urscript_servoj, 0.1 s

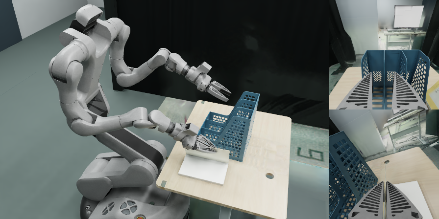R joints -78 3 -15 -116 29 -45 -22, 457 -20 127, 82 24 -52, 5 -93 -36, 4. L joints 80 5 -8 -143 -4 68 -9, 450 260 270, 91 -5 -42, -6 -100 -1, 56. Base. Camera 612 -1162 1136, -28 78 -56, 94 34 0
servoj([-1.3698, 0.0462, -0.2599, -2.0173, 0.5069, -0.7880, -0.3872]) # right
rq_move(245) # right
servoj([1.3920, 0.0922, -0.1371, -2.4999, -0.0618, 1.1929, -0.1532]) # left
rq_move(136) # left
set_base([0.000, 0.000, 0.0000])

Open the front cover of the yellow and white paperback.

servoj([-1.3627, -0.0138, -0.2770, -2.0698, 0.5042, -0.8612, -0.3629]) # right
rq_move(255) # right
rq_move(137) # left
